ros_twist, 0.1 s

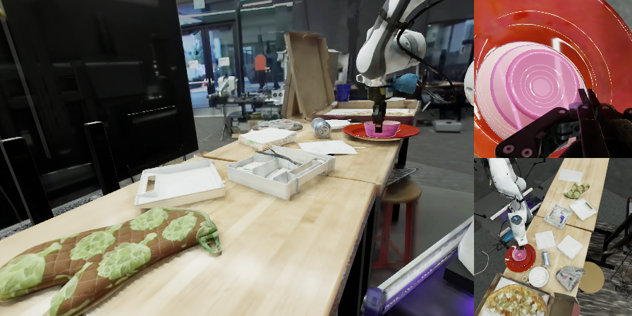R 425 -306 43, 4 -20 -98, -37 91 -20, 4. Camera -75 581 276, 82 -47 -32, -52 -85 -9

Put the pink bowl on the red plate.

twist: {linear: {x: 0.000, y: 0.000, z: 0.000}, angular: {x: 0.00, y: 0.00, z: 0.00}}
gripper: {position: 0.030}
